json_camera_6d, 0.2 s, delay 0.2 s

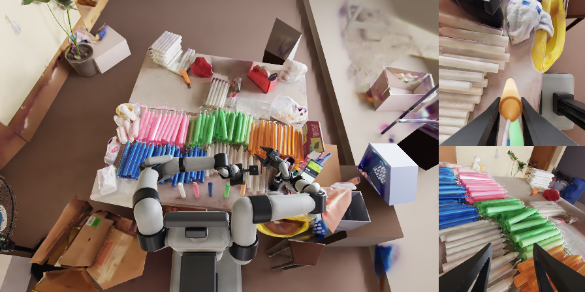R 200 28 1298, -72 -50 48, 63 -76 15, 46. L 117 172 1251, 45 46 77, 1 85 -52, 22. Camera 1376, 2 -48 -88
{"right": {"position": [0.200, 0.028, 1.298], "rotation": [-0.288, -0.406, -0.867, 0.630, -0.763, 0.148], "gripper": 0.046}, "left": {"position": [0.117, 0.172, 1.251], "rotation": [0.895, -0.244, -0.373, 0.014, 0.852, -0.524], "gripper": 0.022}}

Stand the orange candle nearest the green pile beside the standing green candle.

{"right": {"position": [0.214, 0.021, 1.297], "rotation": [-0.288, -0.401, -0.870, 0.644, -0.753, 0.133], "gripper": 0.047}, "left": {"position": [0.119, 0.187, 1.261], "rotation": [0.910, -0.192, -0.367, -0.015, 0.870, -0.493], "gripper": 0.012}}
